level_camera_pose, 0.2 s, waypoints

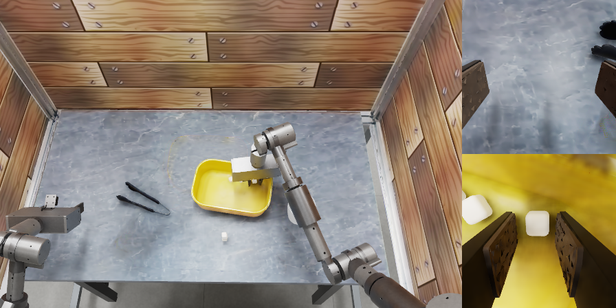R 64 1165 551, -1 99 11, 99 -1 12, 27. L -478 1041 412, 2 81 59, 100 -1 -1, 78. Camera 1188, -1 87 49, 100 1 0
R516791388499599511599499512027 L381760353502581559600499499078

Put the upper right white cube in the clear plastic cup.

R516792387499599511599499512015 L380761353502581559600499499078
